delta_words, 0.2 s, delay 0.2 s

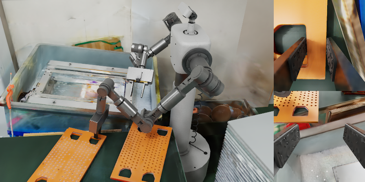R -3 1053 1497, -19 63 -75, -97 0 24, 60. L -227 1152 1241, -17 98 4, 31 1 95, 27. Camera 1180, 0 56 83, 100 0 0

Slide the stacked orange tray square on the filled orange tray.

R right 0 open 1 L left 3 up 18 near 1 tipaway 2 tipright 1 close 27
